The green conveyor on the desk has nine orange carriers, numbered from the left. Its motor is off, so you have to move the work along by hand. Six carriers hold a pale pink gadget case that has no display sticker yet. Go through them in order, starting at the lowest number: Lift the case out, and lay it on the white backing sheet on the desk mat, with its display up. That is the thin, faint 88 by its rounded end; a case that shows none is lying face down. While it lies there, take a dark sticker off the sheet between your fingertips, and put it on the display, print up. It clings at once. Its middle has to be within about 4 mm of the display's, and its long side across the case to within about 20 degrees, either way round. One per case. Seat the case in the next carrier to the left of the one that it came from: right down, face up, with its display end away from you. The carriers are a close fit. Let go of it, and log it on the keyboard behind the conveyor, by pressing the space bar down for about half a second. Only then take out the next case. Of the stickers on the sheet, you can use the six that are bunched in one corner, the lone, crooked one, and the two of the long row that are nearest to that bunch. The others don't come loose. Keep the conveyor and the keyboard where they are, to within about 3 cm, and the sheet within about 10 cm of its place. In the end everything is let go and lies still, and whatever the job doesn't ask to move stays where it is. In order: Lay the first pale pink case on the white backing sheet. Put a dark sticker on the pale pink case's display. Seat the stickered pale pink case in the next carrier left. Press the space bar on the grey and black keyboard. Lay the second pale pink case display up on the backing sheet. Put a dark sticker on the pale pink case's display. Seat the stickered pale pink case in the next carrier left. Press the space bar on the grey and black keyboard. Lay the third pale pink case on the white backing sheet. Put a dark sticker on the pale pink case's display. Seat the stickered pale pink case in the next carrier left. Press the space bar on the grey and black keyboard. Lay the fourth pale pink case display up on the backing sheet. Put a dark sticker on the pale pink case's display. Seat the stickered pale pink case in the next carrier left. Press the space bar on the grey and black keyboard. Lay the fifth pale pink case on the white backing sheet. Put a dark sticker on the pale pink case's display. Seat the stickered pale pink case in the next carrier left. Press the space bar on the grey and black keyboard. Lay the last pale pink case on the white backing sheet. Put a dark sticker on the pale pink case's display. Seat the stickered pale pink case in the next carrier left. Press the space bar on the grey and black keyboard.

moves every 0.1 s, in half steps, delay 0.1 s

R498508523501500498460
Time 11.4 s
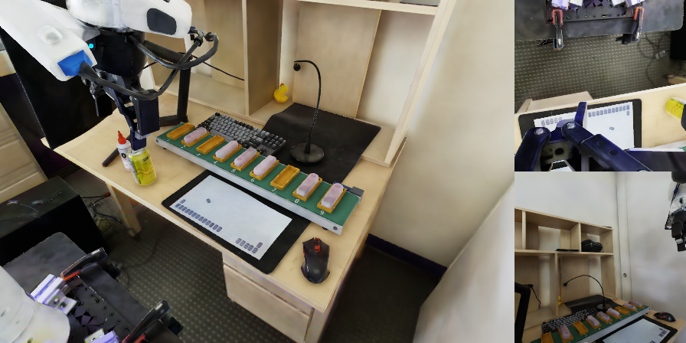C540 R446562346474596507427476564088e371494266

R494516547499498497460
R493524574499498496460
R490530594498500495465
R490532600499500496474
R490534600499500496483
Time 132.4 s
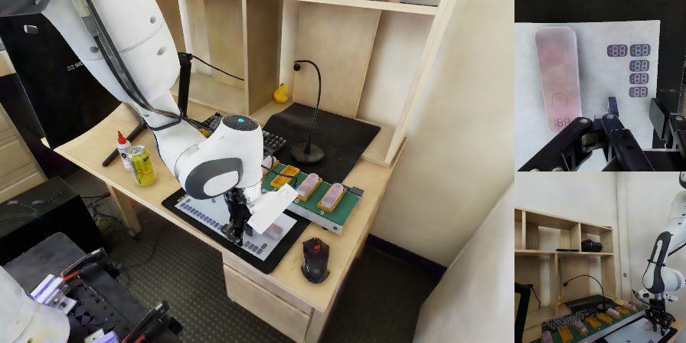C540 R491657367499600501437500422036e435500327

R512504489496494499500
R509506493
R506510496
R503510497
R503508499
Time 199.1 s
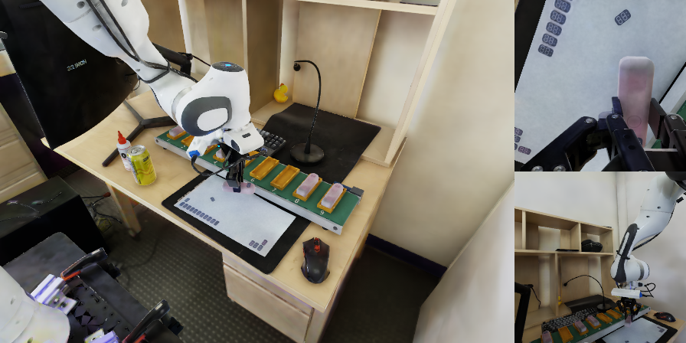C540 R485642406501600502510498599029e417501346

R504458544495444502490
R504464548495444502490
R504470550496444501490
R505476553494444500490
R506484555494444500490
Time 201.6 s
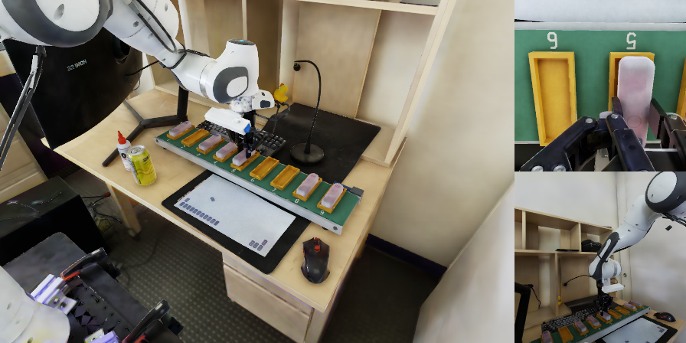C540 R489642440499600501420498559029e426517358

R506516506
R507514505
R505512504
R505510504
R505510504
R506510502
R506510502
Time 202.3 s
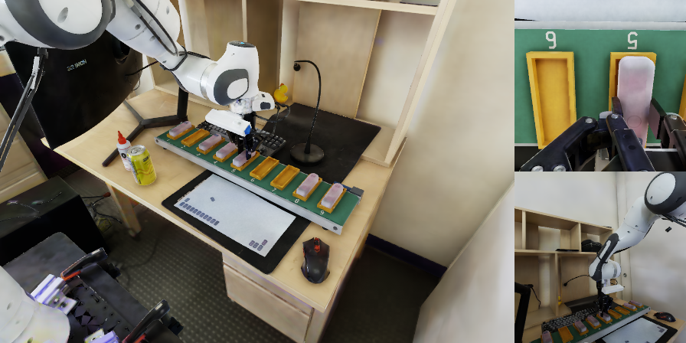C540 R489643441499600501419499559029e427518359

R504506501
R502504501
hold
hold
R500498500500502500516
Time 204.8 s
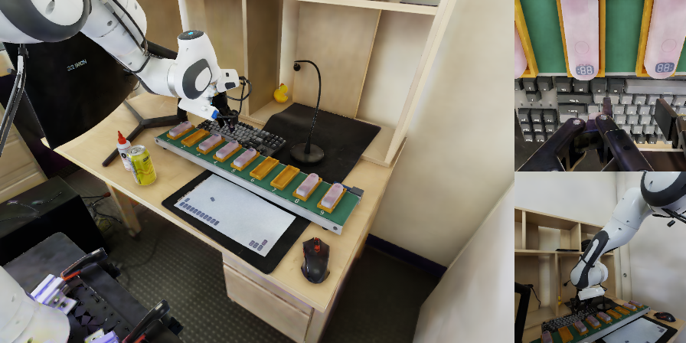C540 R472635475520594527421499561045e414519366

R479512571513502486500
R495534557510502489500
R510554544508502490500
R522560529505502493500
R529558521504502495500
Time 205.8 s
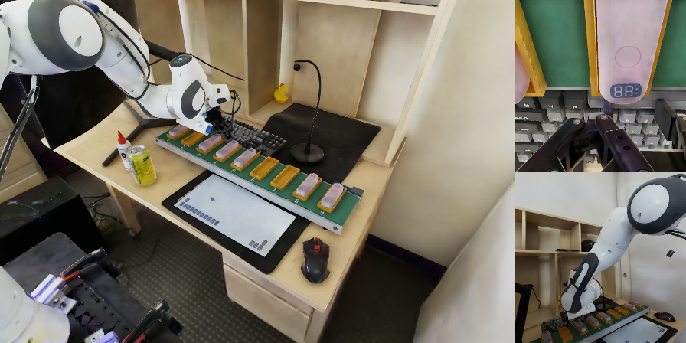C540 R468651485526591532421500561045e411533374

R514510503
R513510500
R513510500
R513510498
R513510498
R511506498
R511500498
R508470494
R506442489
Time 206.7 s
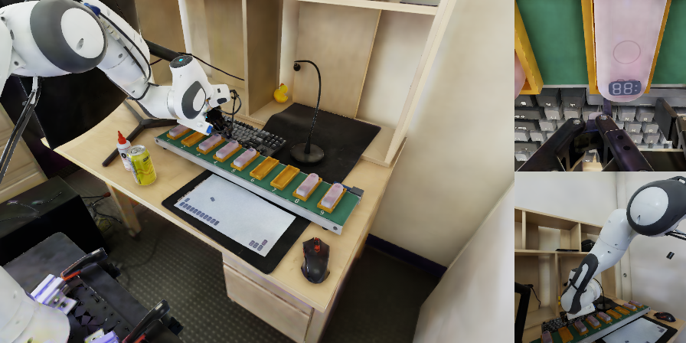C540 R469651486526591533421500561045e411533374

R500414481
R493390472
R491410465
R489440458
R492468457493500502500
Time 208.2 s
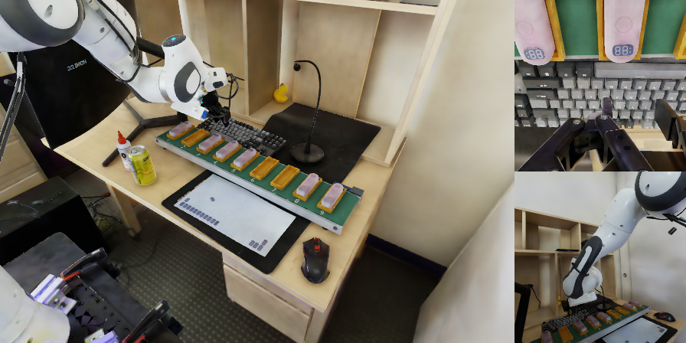C540 R467636482526591533421500562045e409522369

R502502505
R502502505
R502502505
R502502505
R502502505
R502502505
R502502505
R502502505
R502502505
R502502505
R502502505
R502502507
R502500507
R502500505
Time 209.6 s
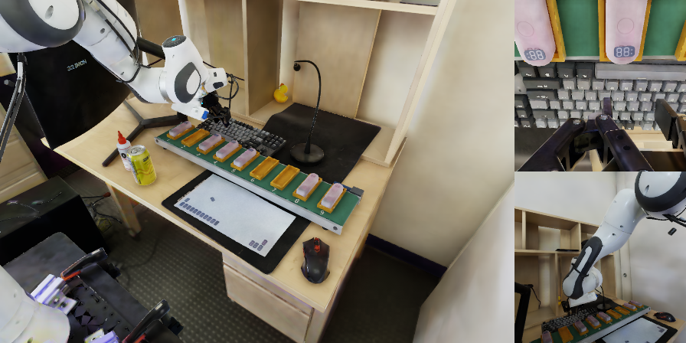C540 R468636483526591533421501561045e409522369

R515500488499500502500
R530498470497500503500
R548498449494500506500
R558498431492500510500
R549496426492500512500
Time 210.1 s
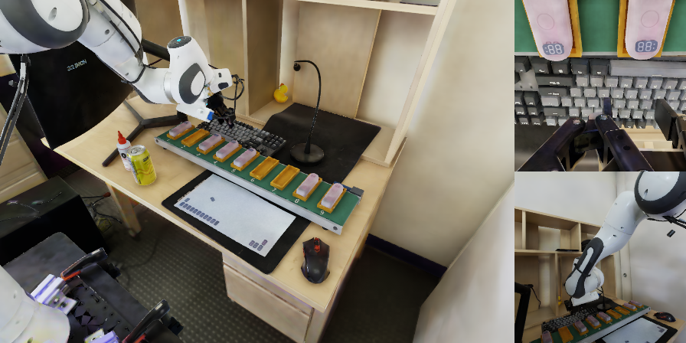C540 R475637479527591531421503561045e412522368

R542492422491500514500
R533488416490498516500
R530486413490498516500
R531484411490498518500
R532484409490498518500
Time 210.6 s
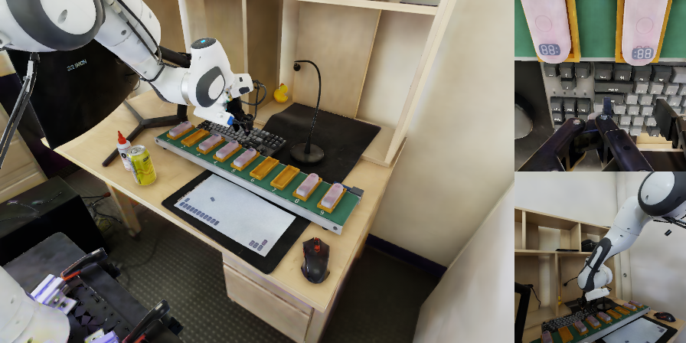C540 R489637466524594525421504561045e420521364

R532484409490498516500
R510486434495500515500
R508488435495500515500
R509488431495498515500
R521488423493498514500
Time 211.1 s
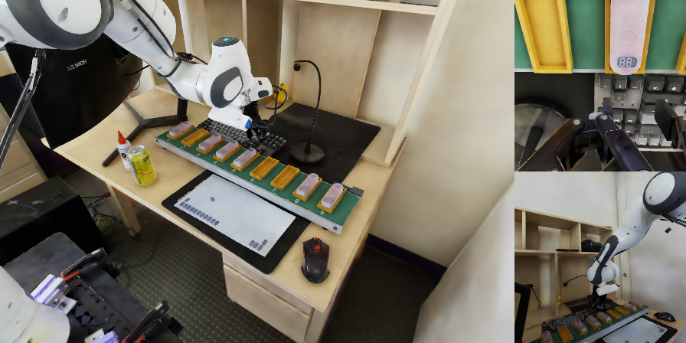C540 R500637455519596520421503561045e426518359

R530486415492498516500
R534486414492498516500
R533484416492498516500
R533484423492498516500
R534484427493498514500
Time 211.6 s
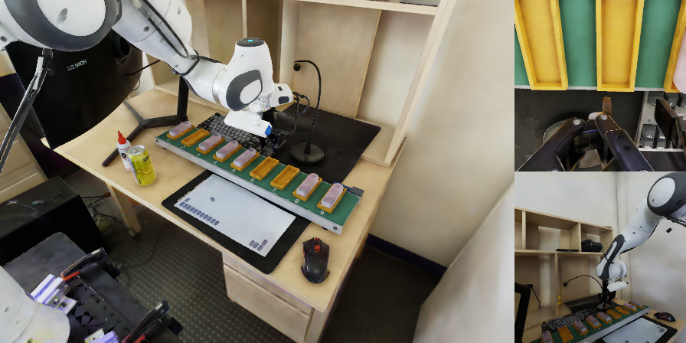C540 R512637439514598513420504560045e432517355

R535484432495500515500
R518484455497500514500
R520486456497500514500
R525486454497498514500
R534488446495498513500
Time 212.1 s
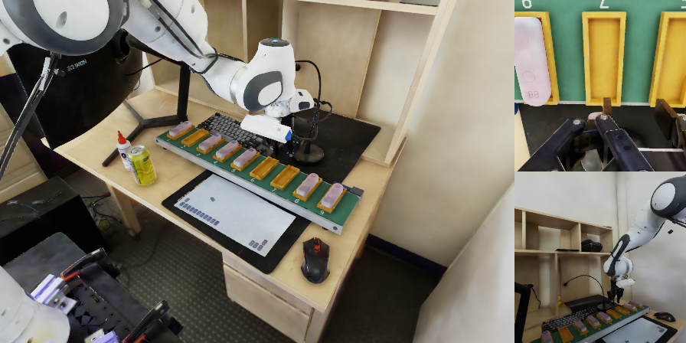C540 R521636427510599508420504560045e436517351

R545490437495498513500
R550492435495500513500
R551494439493500513500
R550498443493500513500
R545500450493498513500
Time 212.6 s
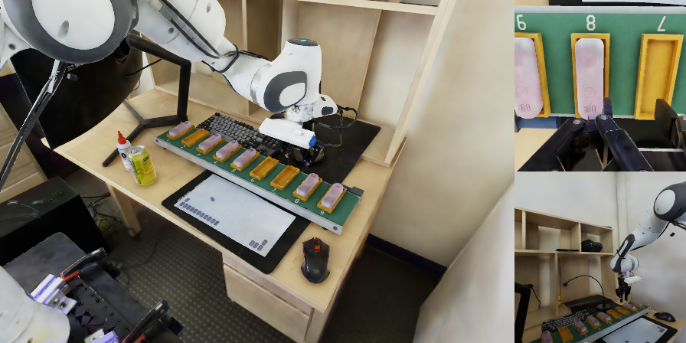C540 R532634413505600502420503559045e441518347

R530502468497498509500
R521514482499498508500
R512524489500500506500
R503522497500500506500
R499526502
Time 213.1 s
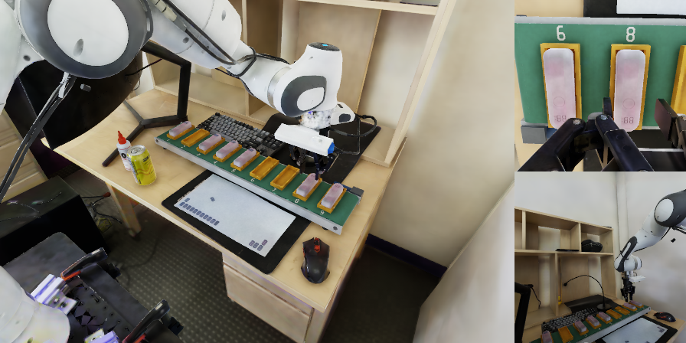C540 R537637407502600499419502559045e445521346

R496524505
R496524505
R496516505
R497514508
R497512508
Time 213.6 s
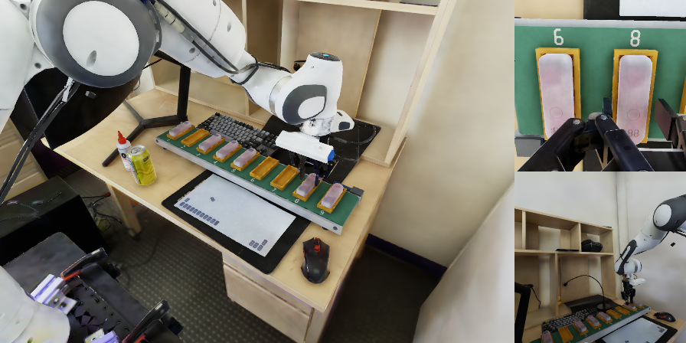C540 R537641406501600498419502559045e447524347

R497512508
R497514508
R499516508
R500514511
R500510511
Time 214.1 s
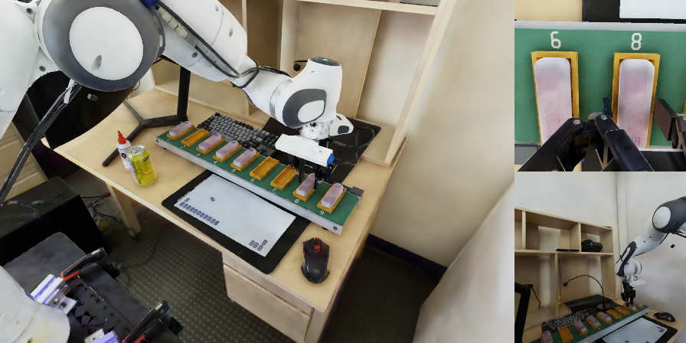C540 R537644406500600497419502558045e447525348

R502504511506500500500
R502502511506500500500
R500500511506500500500
R500500511506502500500
R499500508506502502500
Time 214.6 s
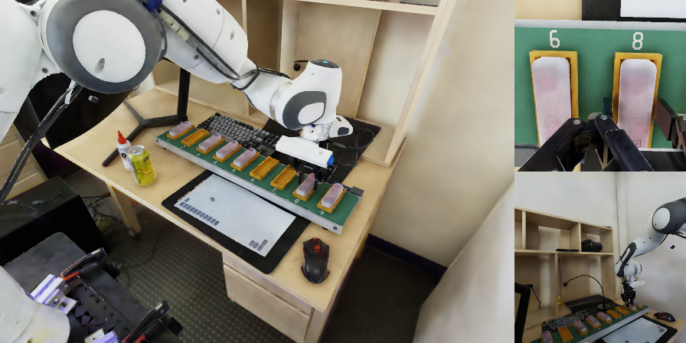C540 R537644407501600498419502558045e447526348

R498500506
R499500504
R499500504
hold
hold
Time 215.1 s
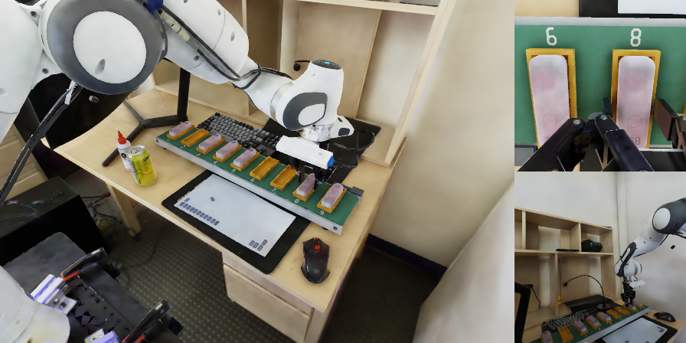C540 R537645407500600500419500559045e448526347

hold
hold
hold
R500500500500500500460
R500500500500500500460
R500500500500500500460
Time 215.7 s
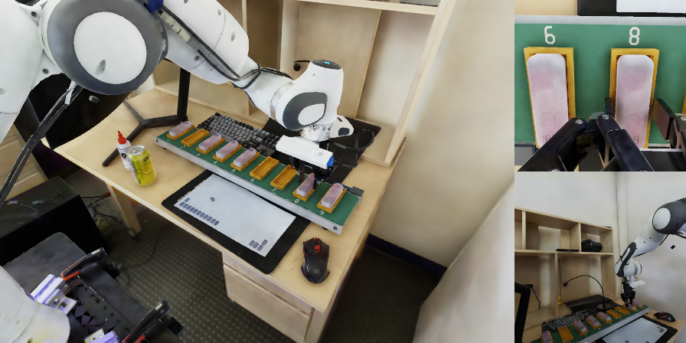C540 R537644407500600500419500559033e448526347

R500500500500500500467
R498500499500500500470
R500500500500500500470
R500500500500500500470
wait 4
R499486497
R499470497
R493448491
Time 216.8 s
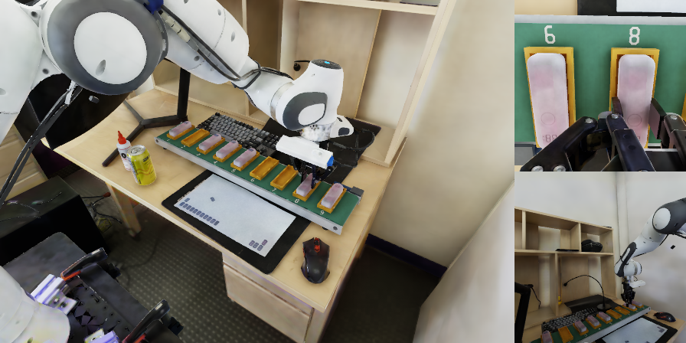C540 R537644408500600500419500559029e447525347

R484428484
R461426478
R437432474
R404458464
R382480463
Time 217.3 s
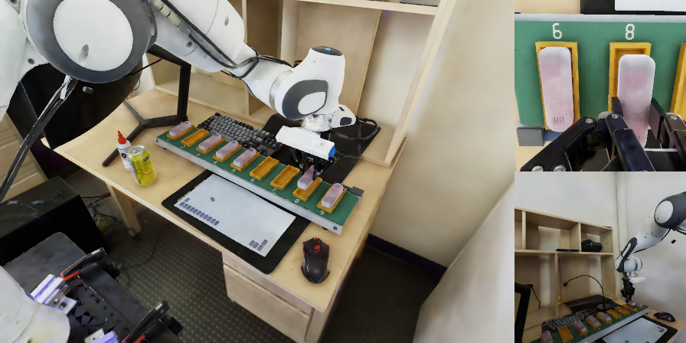C540 R535636407500600502419499559029e444520345

R387492467
R385498466
R384498463496504499490
R380496462496506499490
R406490465497506497490
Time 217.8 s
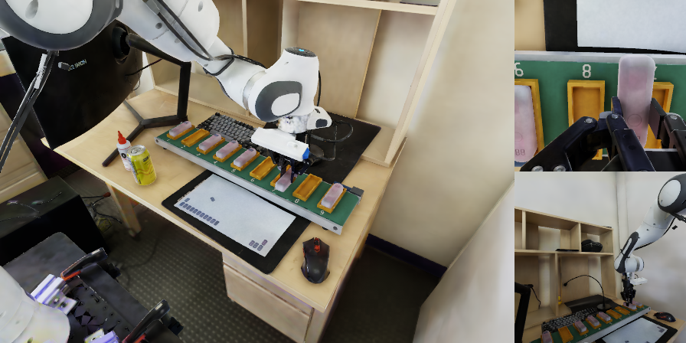C540 R518638405499600501419498558029e437511343

R404492464497504497490
R403494462
R393500460
R413498463
R413506465
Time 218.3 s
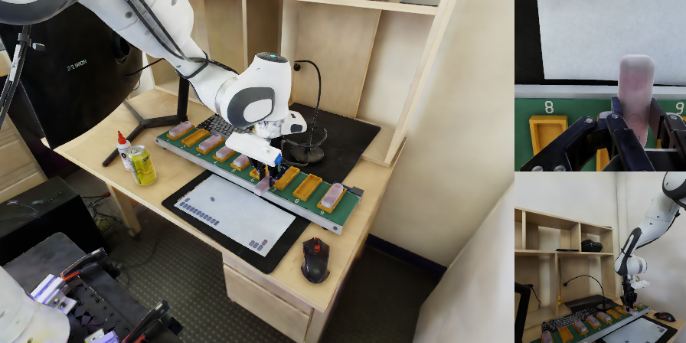C540 R503640403499600501419498559029e431505342

R411514463497504497490
R403522462497504497490
R421516464
R425518467
R431518467
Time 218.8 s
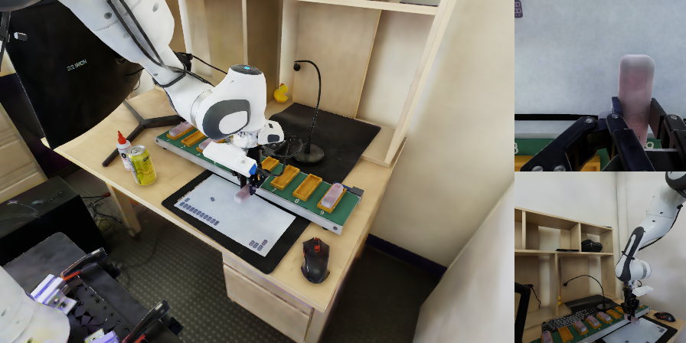C540 R491646401499600501419498559029e427502341

R435518469
R442514471
R450510474
R457508477
R462506476
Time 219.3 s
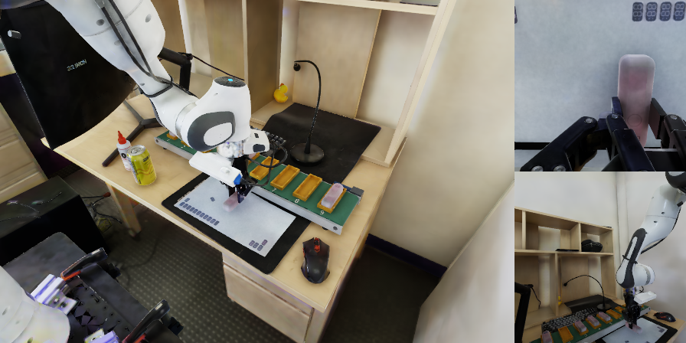C540 R483651399499600500419499559029e426502342

R469502479
R475502481
R478504484
R482506485
R484510486
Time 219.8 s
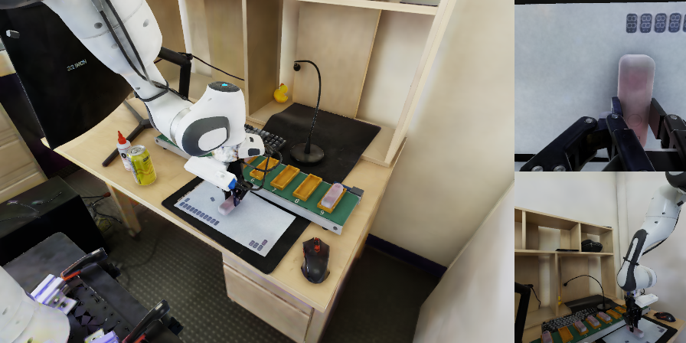C540 R481653398499600500419499559029e425502342

R484514486
R486514487
R485512488
R487506489
R487502489
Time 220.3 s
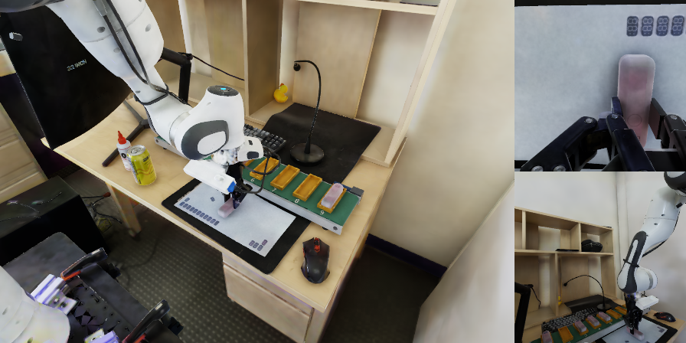C540 R480655398499600500419499559029e426503343

R487502489
R487502489
R487502489
R487502489
R487502489
R487502489
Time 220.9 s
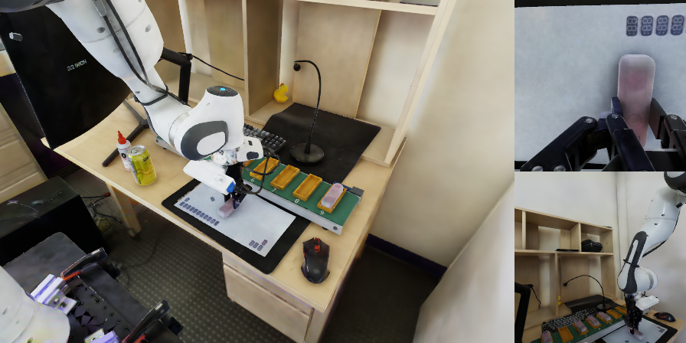C540 R481655398500600501420499560029e426503343

R487502489
R487502489
R487502489
R487502489
R493500495498500499514
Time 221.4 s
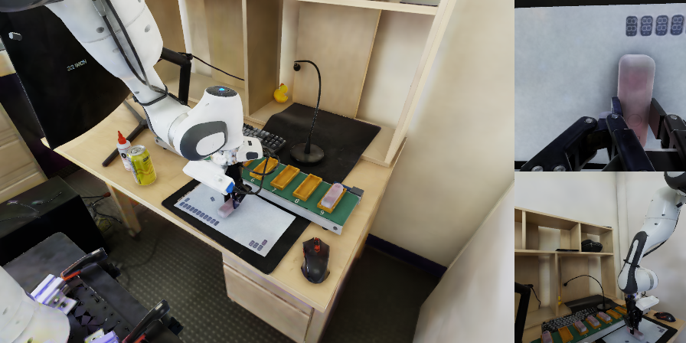C540 R480655398500600501420500560029e426503343

R498498499498500499507
R498498499498500499507
hold
R501478498
R503460499
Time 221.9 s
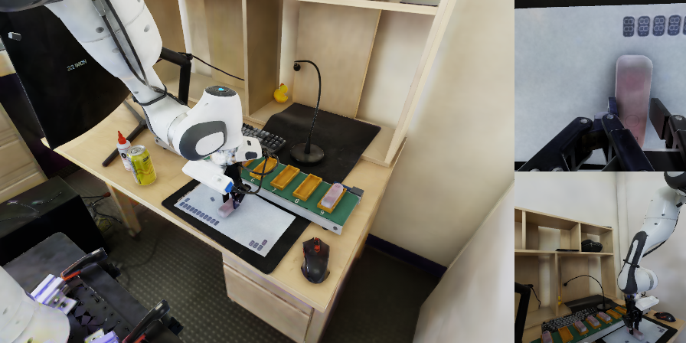C540 R480655398500600501420499561036e425502343

R497446501498504499500
R490434503497510501500
R470446507497522503500
R454462511495534502500
R440478515495544502500
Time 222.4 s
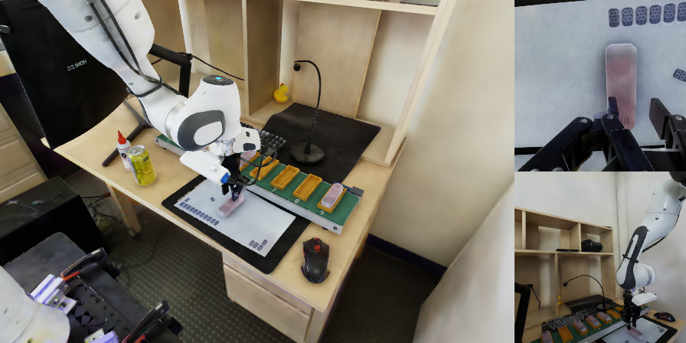C540 R478648402501600502427499568036e422500342

R432488519495548502500
R436498520495548502500
R443502518497548503500
R463500508497534501500
R483512500499522502500
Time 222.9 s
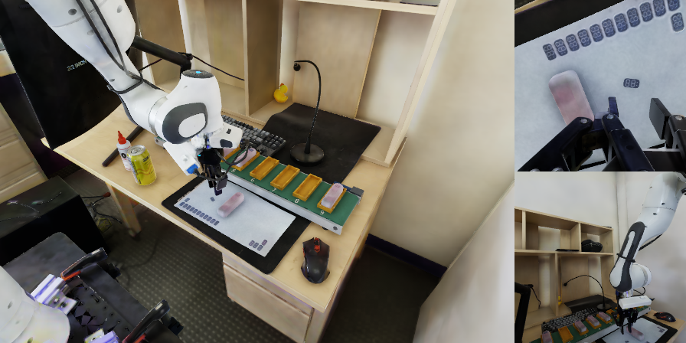C540 R466649407501600500449500586036e417500344

R496522494499512502500
R504530495499508502500
R506534496
R504532499
R506526502
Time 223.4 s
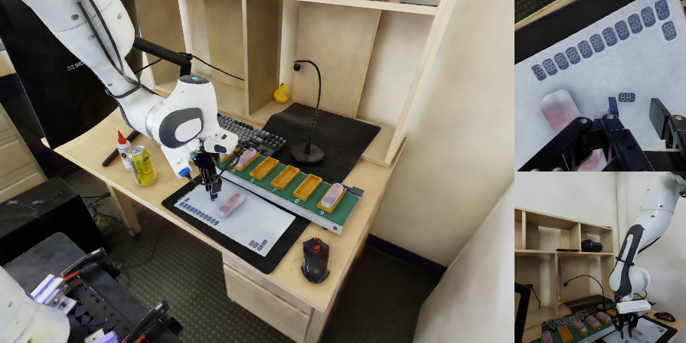C540 R465654406500600499452501588036e417501346

R506522506
R506516508
R505510510
R505504510
R506502513
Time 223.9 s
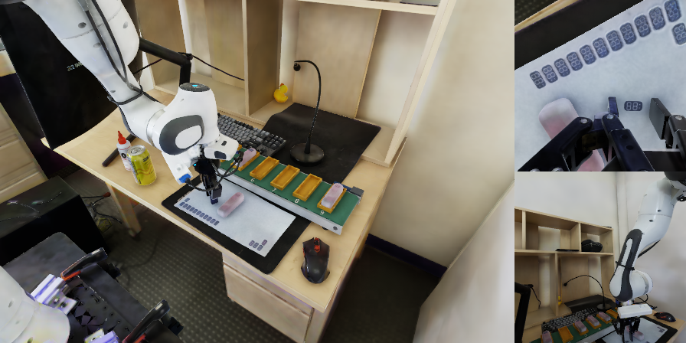C540 R465657405501600499453501588036e418503348

R506500513
R505500510
R504502506
R502506501
R501508498
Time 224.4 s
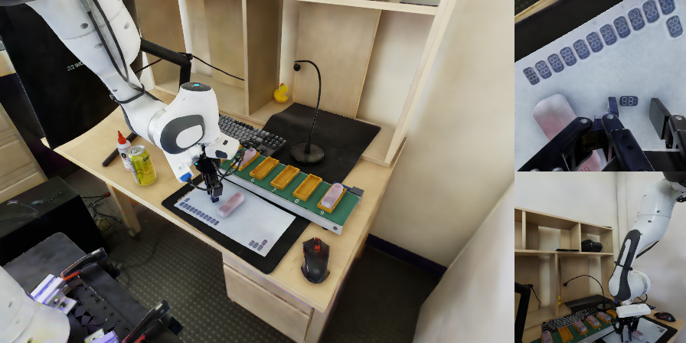C540 R465657407500600500454500589036e418503349

R499508497
R501508498
R501506498
R501504498
R501504498
R501504498
R501504498
R501504498
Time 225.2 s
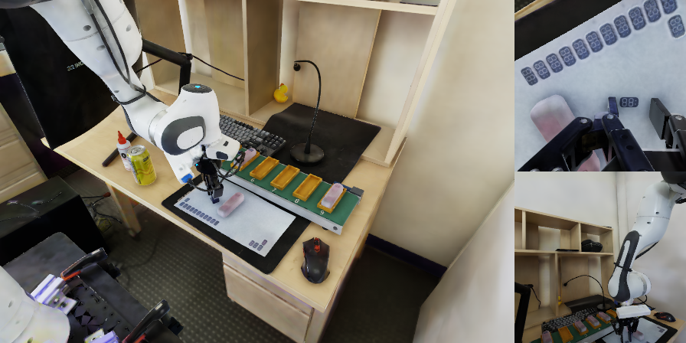C540 R465657407500600500454500589036e418504350

R501504498
R501504498
R501504498
R501504498
R501504498500500500463
R501504498500500500463
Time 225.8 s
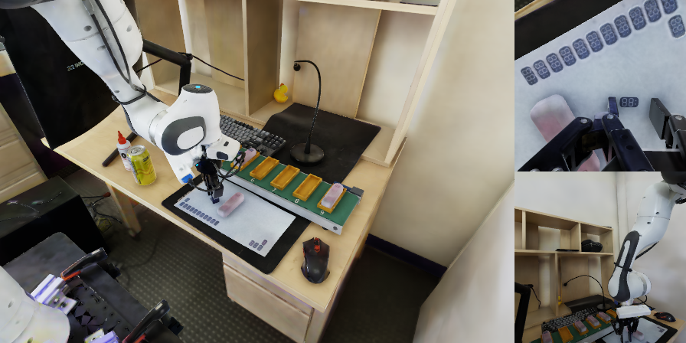C540 R466658407500600500453500588034e419504349

R499504497500500500466
R495506496500500500476
R492506499500500500484
R492506499500500500484
R492506499500500500484
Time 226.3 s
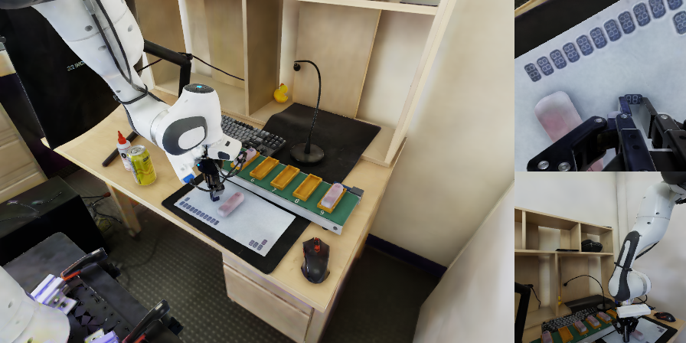C540 R466657407500600500454500589016e419504349

R492506499
R492506499
R492506499
R492506499
R491486497
R489468494
R491442497
R492418497
R509418493498486499490
R526426486497474501490
R547446480496458501490
